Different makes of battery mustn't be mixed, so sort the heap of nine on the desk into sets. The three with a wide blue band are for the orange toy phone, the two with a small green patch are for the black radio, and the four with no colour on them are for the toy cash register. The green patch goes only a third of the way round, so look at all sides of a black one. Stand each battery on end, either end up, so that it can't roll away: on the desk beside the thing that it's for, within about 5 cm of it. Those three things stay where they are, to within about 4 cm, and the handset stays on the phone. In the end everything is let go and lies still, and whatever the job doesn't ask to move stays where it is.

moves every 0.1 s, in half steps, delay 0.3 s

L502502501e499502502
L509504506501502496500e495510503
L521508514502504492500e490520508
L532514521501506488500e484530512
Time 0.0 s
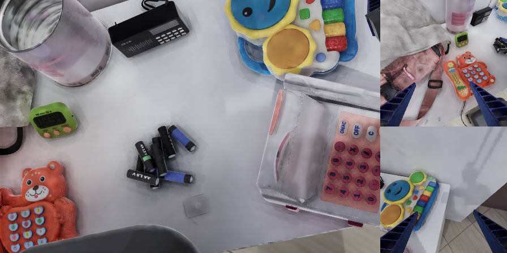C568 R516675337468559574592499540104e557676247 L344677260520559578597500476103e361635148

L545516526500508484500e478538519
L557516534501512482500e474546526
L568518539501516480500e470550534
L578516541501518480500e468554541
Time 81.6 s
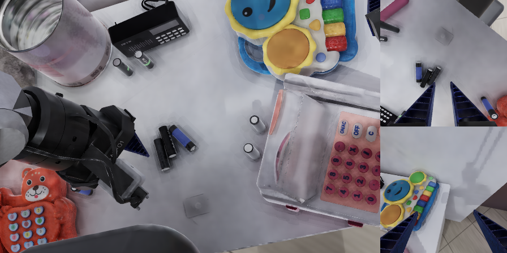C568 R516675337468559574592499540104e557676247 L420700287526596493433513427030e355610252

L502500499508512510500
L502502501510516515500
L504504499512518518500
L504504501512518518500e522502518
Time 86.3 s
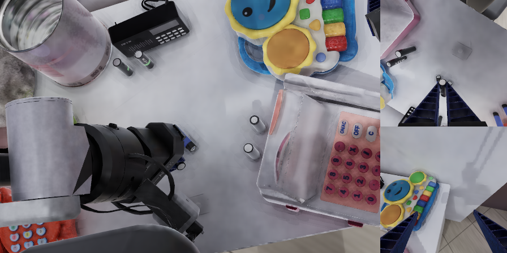C568 R516675337468559574592499540104e557676247 L436699286521597513426525438013e362610259

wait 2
L511498497494490490490
L525498492487480478490
L519500497490486483490
L518500496490486483490
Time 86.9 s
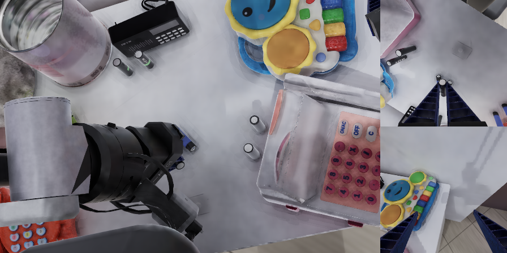C568 R516675337468559574592499540104e557676247 L436699286523597513428525436013e361611259

L526498495486480476490
L529498493482476473490
L528500495483476471490
L526500495483478471490
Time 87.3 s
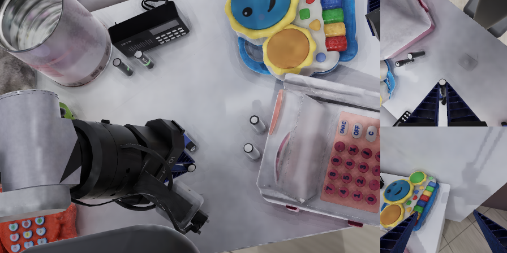C568 R516675337468559574592499540104e557676247 L441698285534594509439529426013e359613257

L524500494481478470490
L526500495483478471490
L524502494483478471490
L525502492481480470490
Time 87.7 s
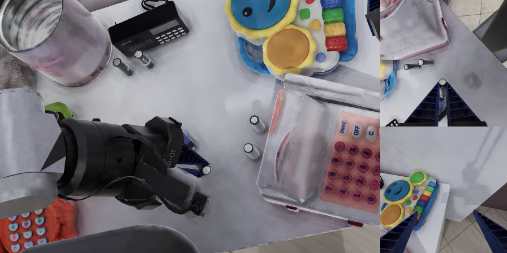C568 R516675337468559574592499540104e557676247 L447698283552585504458530414013e353618255

L524502494481480470490
L522502495483478471490
L520502495483478471490
L520504493483480471490
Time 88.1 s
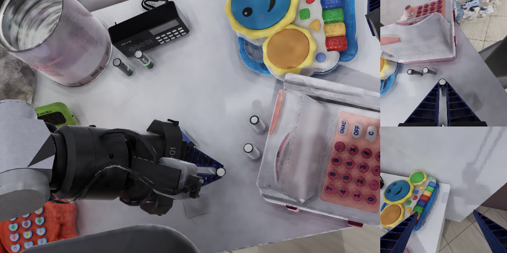C568 R516675337468559574592499540104e557676247 L452698282569573503478525406013e349625252

L518504494483480469490
L516504494482480468490
L514506495481480470490
L511508499483480469490
